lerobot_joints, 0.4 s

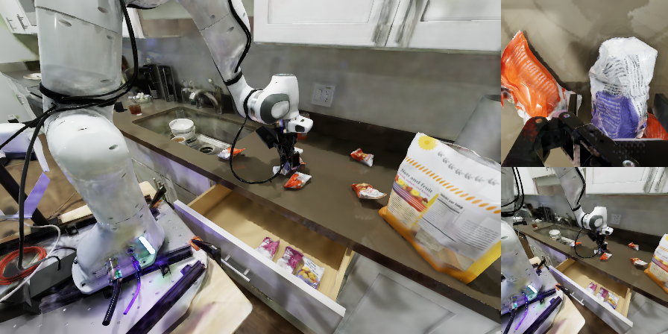R joints 0 21 -9 -130 -5 155 23, 552 -106 22, 7 -11 -99, 45 89 -7, 76. Camera -8 -485 481, 56 60 -57, 73 -68 0
{"j1.pos": 0.0, "j2.pos": 20.6, "j3.pos": -9.2, "j4.pos": -129.8, "j5.pos": -4.7, "j6.pos": 155.3, "j7.pos": 23.2, "grip.pos": 86}

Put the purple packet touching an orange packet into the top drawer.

{"j1.pos": -1.3, "j2.pos": 21.0, "j3.pos": -7.4, "j4.pos": -128.5, "j5.pos": -2.4, "j6.pos": 152.9, "j7.pos": 21.3, "grip.pos": 41}
